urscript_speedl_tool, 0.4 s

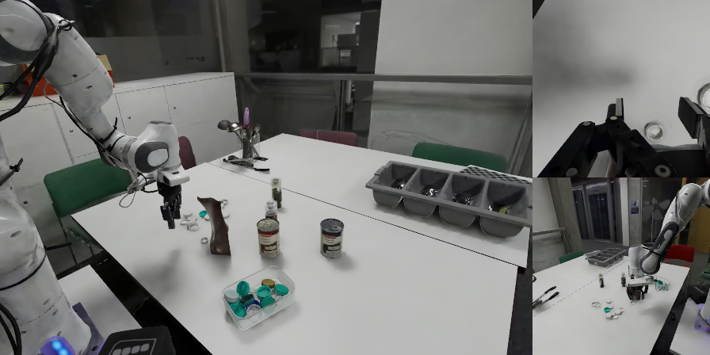R -345 527 824, -6 100 -2, 1 2 100, 57. Camera 636, -2 42 91, 100 6 0

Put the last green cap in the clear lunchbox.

speedl(in_tool([-0.002, 0.118, 0.011, 0.00, -0.04, 0.10]), a=5)
rq_move(92)
